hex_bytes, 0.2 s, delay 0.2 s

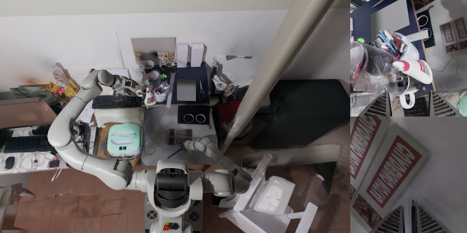R 66 1571 591, -40 88 25, 51 44 -73, 17. L -253 1030 784, 35 85 40, -15 47 -87, 58. Camera 1597, 0 87 49, 100 0 0

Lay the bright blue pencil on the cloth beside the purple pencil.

7D57506CD800800800D85800800800800800800806
